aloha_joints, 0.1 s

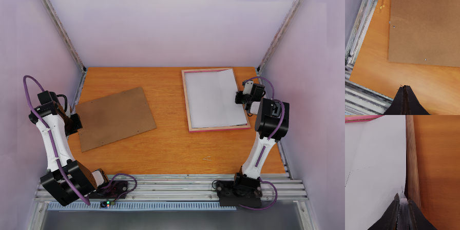R joints -15 121 64 20 -17 -7, 524 -391 46, 81 9 -58, 5 -100 -8, 8. L joints 30 70 69 -74 2 5, 210 421 201, 23 10 -97, 43 -91 0, 0. Camera -163 4 967, 51 -1 -86, 0 -100 1
[0.525, 1.226, 1.201, -1.288, 0.029, 0.082, 0.00, -0.257, 2.107, 1.123, 0.345, -0.304, -0.117, 0.09]

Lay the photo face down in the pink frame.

[0.525, 1.226, 1.201, -1.288, 0.029, 0.082, 0.00, -0.257, 2.111, 1.126, 0.335, -0.307, -0.117, 0.00]
